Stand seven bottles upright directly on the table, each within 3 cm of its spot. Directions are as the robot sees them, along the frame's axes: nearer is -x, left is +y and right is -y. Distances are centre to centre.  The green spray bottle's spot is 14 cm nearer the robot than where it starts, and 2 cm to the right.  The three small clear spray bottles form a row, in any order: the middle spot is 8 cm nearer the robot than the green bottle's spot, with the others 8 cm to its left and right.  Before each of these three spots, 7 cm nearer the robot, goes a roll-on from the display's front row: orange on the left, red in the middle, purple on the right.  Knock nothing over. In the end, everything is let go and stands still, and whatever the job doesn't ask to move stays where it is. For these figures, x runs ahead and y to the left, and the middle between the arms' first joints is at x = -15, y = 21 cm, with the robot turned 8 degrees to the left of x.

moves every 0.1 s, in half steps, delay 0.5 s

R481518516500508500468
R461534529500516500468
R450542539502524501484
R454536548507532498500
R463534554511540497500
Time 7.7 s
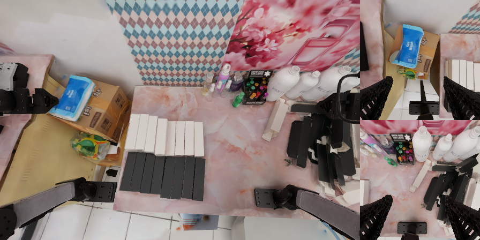C569 R610603298500588548600503495094 L387600305502586551600499497094

R467534555511542497500
R466540559509544498500
R463540561509544498500
R464538557511542499500
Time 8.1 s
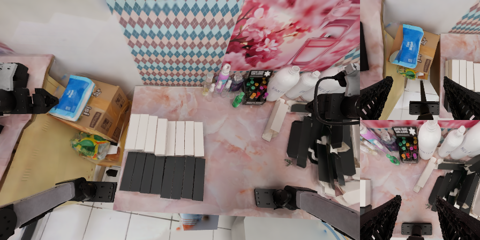C569 R601611302501590544600503492063 L387600305502586551600499497094

R463540554511542497500
R463542554511542497500
R461540554509540496500
R461544554509540498500
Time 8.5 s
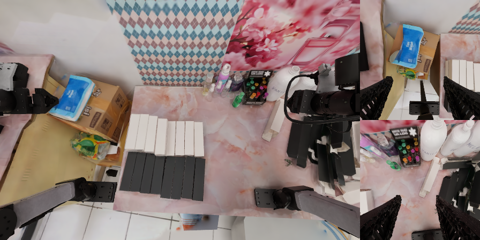C569 R592618309508589544598502479063 L387600305502586551600499497094

R458542555509540496500
R458532555513538497500
R455524559515538498500
R455520559517538498500
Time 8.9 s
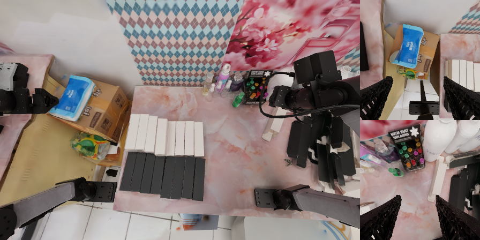C569 R584627316515589543594501465063 L387600305502586551600499497094

R458518555515536498500
R473510540513528497500
R481506534511524497500
R484502531511518497500
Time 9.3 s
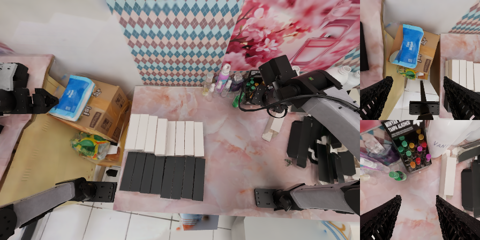C569 R576637322522590538588499452063 L387600305502586551600499497094

R482502530509516496500
R483506524507512496500
R486504521505510495500
R490500520506510493500
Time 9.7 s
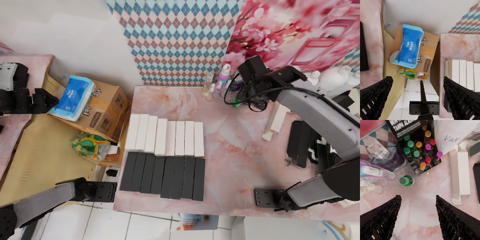C569 R569643327527589538581501441063 L387600305502586551600499497094

R490498520506508493500
R492500516506508493500
R492502514504508493500
R494500515504508493500
